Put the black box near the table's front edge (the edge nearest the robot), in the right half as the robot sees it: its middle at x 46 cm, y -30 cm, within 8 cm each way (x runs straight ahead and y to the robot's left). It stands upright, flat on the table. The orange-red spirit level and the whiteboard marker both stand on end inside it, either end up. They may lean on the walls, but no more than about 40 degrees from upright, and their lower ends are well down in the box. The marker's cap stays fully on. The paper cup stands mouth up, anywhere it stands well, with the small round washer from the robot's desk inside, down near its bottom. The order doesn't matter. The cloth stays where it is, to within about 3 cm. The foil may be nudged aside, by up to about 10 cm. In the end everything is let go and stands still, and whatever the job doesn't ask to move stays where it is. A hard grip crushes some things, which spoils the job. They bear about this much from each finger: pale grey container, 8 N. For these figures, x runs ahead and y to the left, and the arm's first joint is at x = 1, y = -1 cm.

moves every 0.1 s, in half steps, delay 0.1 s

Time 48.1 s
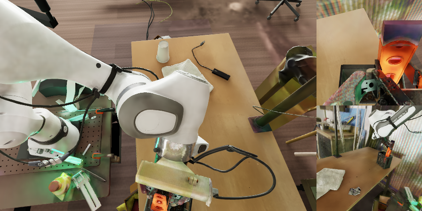C562 R503632244481573434403497525042e407533305

R494544500
R494530500
R494518500501500493490
R493510499501500493490
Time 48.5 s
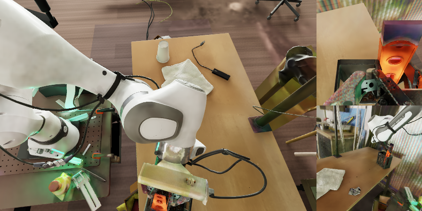C562 R503638244481572434403497525042e411533306

R493508499
R492506500
R492506500
R491504503
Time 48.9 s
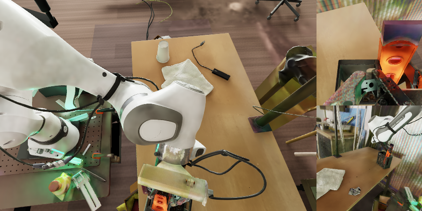C562 R503639244482573434403499525042e411533306

R493500504
R494498506
R497496506
R497496506
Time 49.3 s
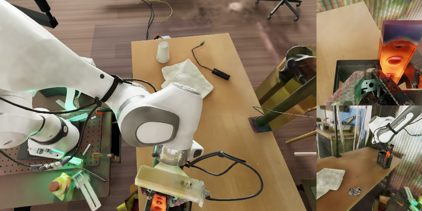C562 R502640244482573434403500525042e410533306

R499496504
hold
hold
hold
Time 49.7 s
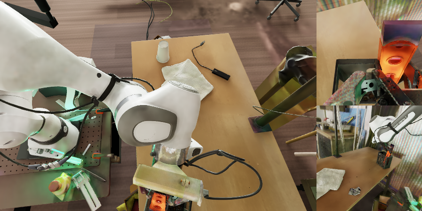C562 R502639244483574435403500525042e409533305

hold
R500500497500502503519
R500500497500502503519
R500500497500502503519
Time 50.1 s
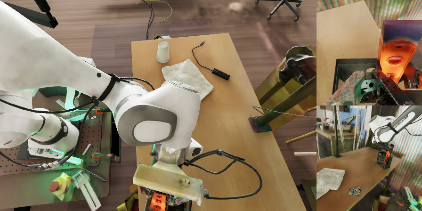C562 R502639244483574435403500525049e409533305

R501500499500500503512
hold
hold
hold
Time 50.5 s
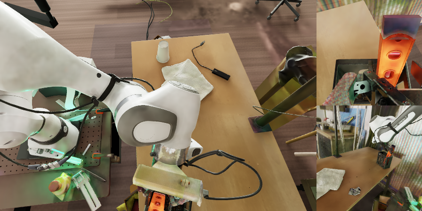C562 R502639244483574435403500525061e409533305

hold
hold
hold
hold
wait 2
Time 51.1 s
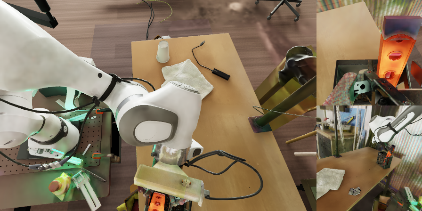C562 R502639244483573434403500525061e409533305

hold
hold
hold
hold
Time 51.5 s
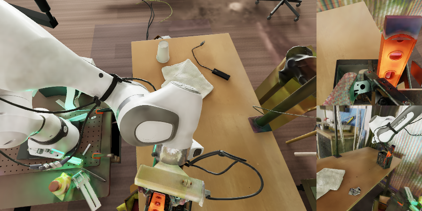C562 R502639244482573434403499525061e410533306

R503486514
R505470528
R511452557500506500500
R513440579500512503500
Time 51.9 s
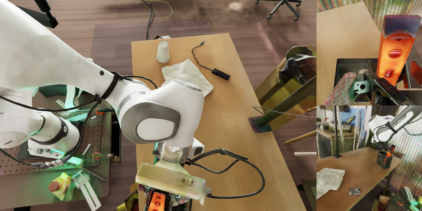C562 R503638246481573435403498526061e410533306

R512444601501524504527
R510454610501534507527
R509478617500550511523
R510502619498562516514
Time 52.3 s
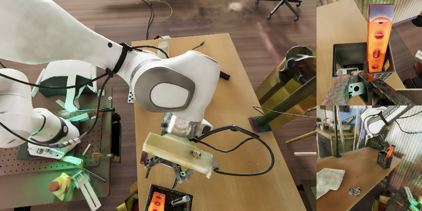C562 R503630261471574440407493536078e412534309

R514522623496572521505
R519534625494578523500
R521538625491582525500
R524538625491582525500
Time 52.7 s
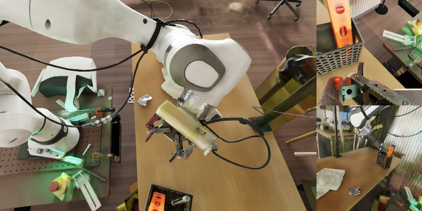C562 R501631283445572457426482564087e427540317

R524536625491584525500
R524536622491584525500
R524534616491586525500
R523532615493586527500
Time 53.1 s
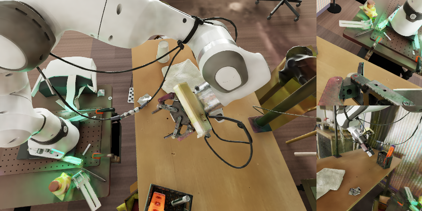C562 R501637306423562485460472587087e445552324

R523532615493584527500
R522532613493584527500
R517530615491584528500
R513530616490584530500
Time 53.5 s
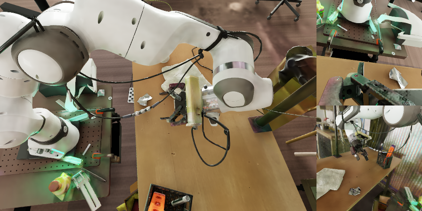C562 R502642327416551520502466594087e454562323

R509528617491584531500
R502530619491586534500
R500538620490588532500
R496540622490590532500
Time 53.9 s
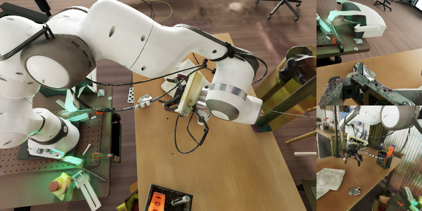C562 R505646348424539553542467585087e456564322

R489536626491590534500
R483530629491588534500
R479526630493588535500
R475526628491588537500
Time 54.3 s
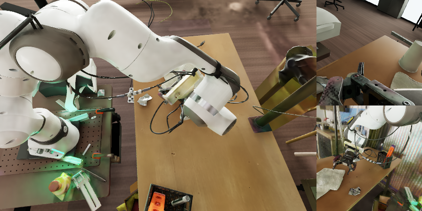C562 R508652369447528580576473559087e452560325

R472526626493588538500
R469528623493588541500
R468528604493580538500
R465528587493572538500
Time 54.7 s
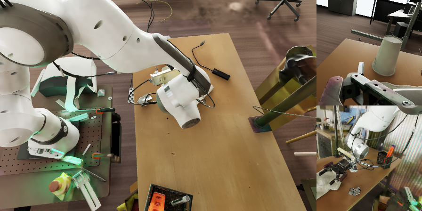C562 R510656392481520596596483522087e444553329

R467524558493556532500
R471518534491544528500
R476514504491528523500
R480510486491518517500
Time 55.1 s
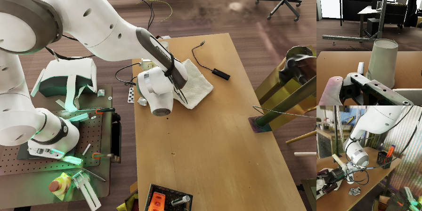C562 R508659406505518598600493496087e437548332

R483508474493512515500
R485508473491510514500
R483510474491508514500
R482510476491506514500
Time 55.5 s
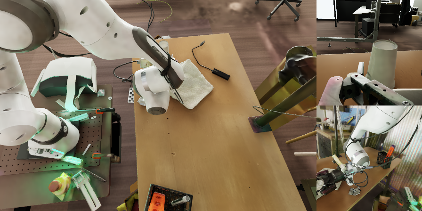C562 R508659407509518598600495492087e435547332

R483506480493504513500
R486502486496502507500
R492500491
R496500496
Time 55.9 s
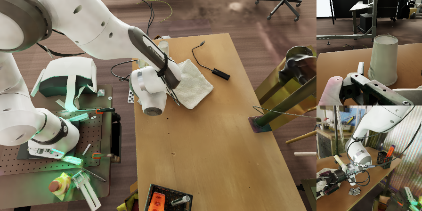C562 R506659404511522597599500489087e433545331

hold
R499504501
R500504503
R503504503
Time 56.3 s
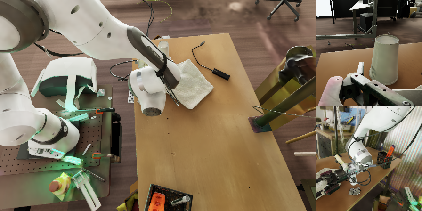C562 R505659403510522597599500489087e433545330

R503504503
R504504501
R504504501
R504504501
R504504501
R504504501
R504504501
R504504501
R501504501
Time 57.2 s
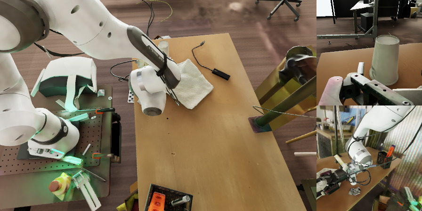C562 R506659404510522597599500490087e433545330

hold
hold
hold
hold
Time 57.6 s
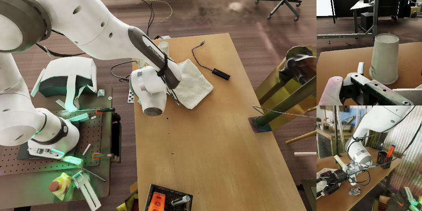C562 R506660404510523597599500490087e434545330

hold
R501498504
R503500509
R504500513
R506502514
R507504513
R507504513
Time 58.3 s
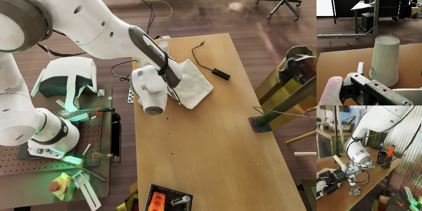C562 R506660405509522597600499491087e434546330

R506504509
R506502506
R506502503
R506500503
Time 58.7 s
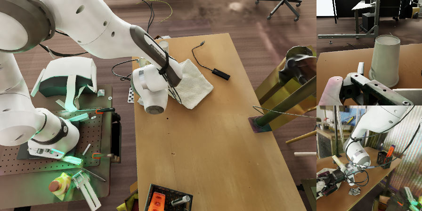C562 R506660406509522597600499491087e434546331

R506500503
R506500503
R506500503
R503500503
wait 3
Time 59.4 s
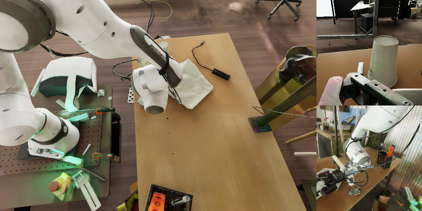C562 R507660406510522597600500490087e434546331

hold
hold
hold
hold
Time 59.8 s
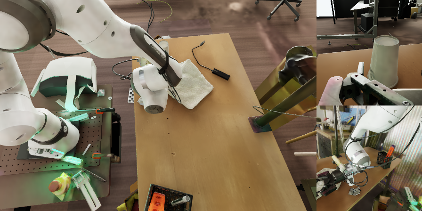C562 R507660407510522597600500490087e434546331

hold
R501500516
R504500533
R506500564
R509502586499500501500
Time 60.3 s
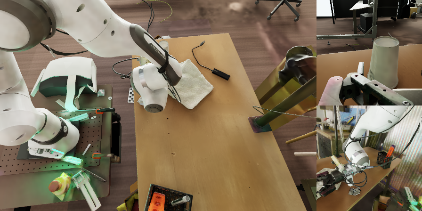C562 R507660408510522597599500489087e434546332

R509506595499498501486
R510508593499498501486
R512508572499498501489
R514508554
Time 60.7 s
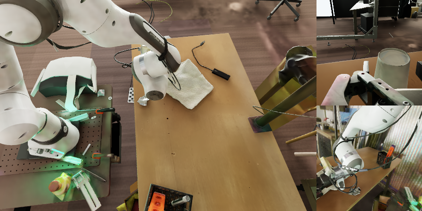C562 R507659422510523597599500490073e434548336

R512508533
R511506520
R510506510500502500486
R508504506500502500486
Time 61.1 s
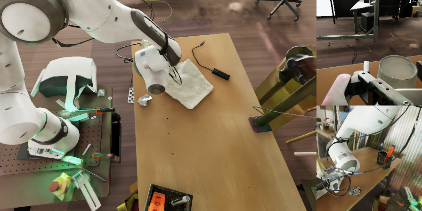C562 R508660427509523597600501490071e435549339

R506504503500500500489
R503504503
R503504503
R503504503
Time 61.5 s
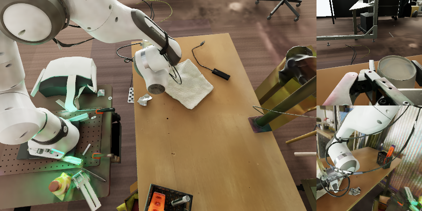C562 R509660428510523597599501490059e435550339

R503504503
hold
hold
hold
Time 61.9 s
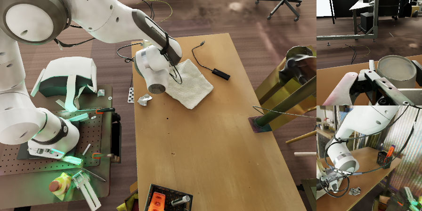C562 R509660428510523597599501490059e435550340

hold
hold
hold
hold
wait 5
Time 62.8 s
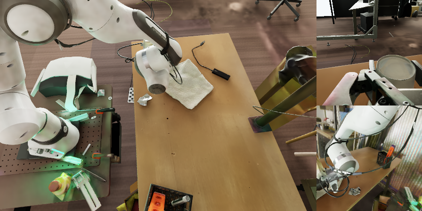C562 R510660428510523597599501490059e436550340

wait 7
R499504499
R499508499
R499518499
R499528499
R499534499
R500534500
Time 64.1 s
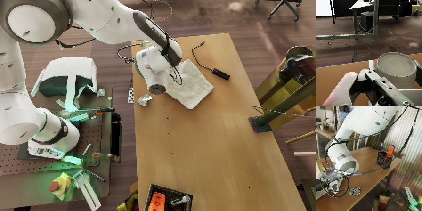C562 R509662428509524597599502490059e436551340

R503528503
R504522504
R506514506503500494500
R506508506503500494500
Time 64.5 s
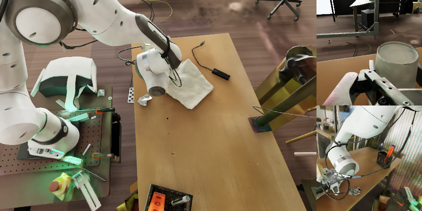C562 R509666427509525596599502490059e438552341

R506506503503500494500
R506506503504500496500
R506506503504502496500
R506506503504502496500
R504504501
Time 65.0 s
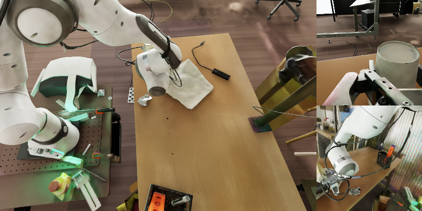C562 R509666428509525596600502490059e438553341

R504504501
R504504501
R503506500
R501508501
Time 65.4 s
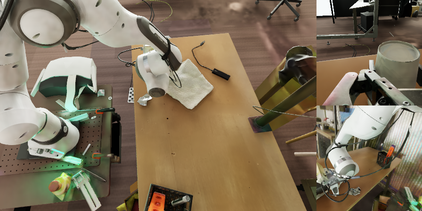C562 R509666428510522597599500490059e439553341

R500508500
R500510500
R500510500
R500510500
R500510500
R499510499
R500510497
R500510497
R500510497
R500510497
R500508497
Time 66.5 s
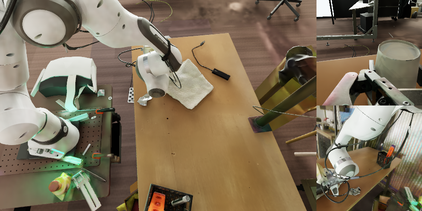C562 R509666428510522597599500490059e439553341

R500508497
R500492497
R499476499
R499448499
R499418499
R497402497
R493394496
R485408493496498504500
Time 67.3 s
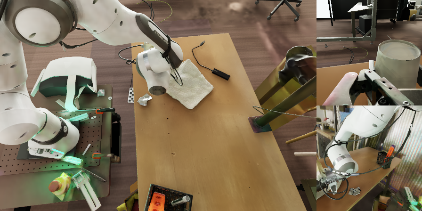C562 R511660429511521597599498489059e437552340

R477426491494498506500
R473450490494498506500
R472468488493498507500
R472478488493498507500
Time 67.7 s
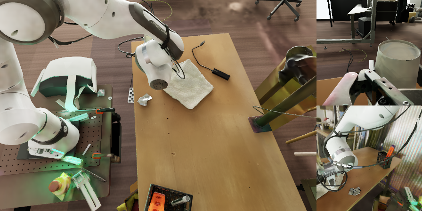C562 R513652430511520597599497489059e433548337

R473482490493498507500
R475480488496498507500
R476480490496498507500
R480478491496498504500
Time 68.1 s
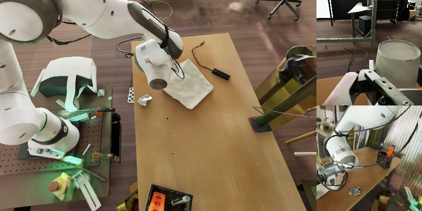C562 R511652429511522597599499489059e433547337

R486478494
R490484498
R494492500
hold
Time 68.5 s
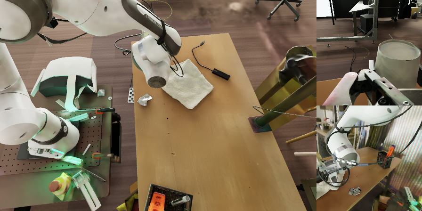C562 R509648428510523597599500490059e430544335

R501508501
R504508501
R506506503
R506506503
